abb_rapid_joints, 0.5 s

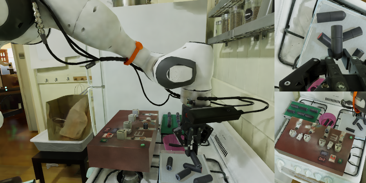R joints -18 22 5 -102 1 122 -93, 628 -140 109, 0 5 -100, -98 20 1, 21. Camera 278 -530 420, 38 90 -20, 92 -39 -4
MoveAbsJ [-17.8,21.8,5.0,-101.6,0.8,122.4,-92.6], vmax, fine, tool0;
g_MoveTo 21.0;

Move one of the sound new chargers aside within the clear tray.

MoveAbsJ [-14.2,27.7,1.1,-92.4,5.7,115.3,-55.2], vmax, fine, tool0;
g_MoveTo 0.0;
